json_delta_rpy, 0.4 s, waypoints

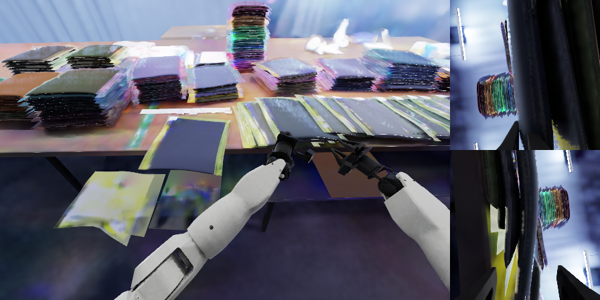R 696 -375 32, 84 53 7, 0 -13 99, 49. L 734 -188 59, 91 -40 -6, 0 13 -99, 6. Base. Head 0 44. Camera 158 56 513, 73 1 -68, 0 -100 -2

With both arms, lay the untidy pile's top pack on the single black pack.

{"right": {"position": {"x": 0.4, "y": 4.1, "z": -1.0}, "rotation": {"roll": -0.3, "pitch": 0.0, "yaw": -0.2}}, "left": {"position": {"x": -2.3, "y": 11.5, "z": 0.0}, "rotation": {"roll": -0.3, "pitch": 0.2, "yaw": 0.0}, "grip": 0.00}, "base": {"forward": 0.3, "left": 0.0, "turn_left": 0.0}}
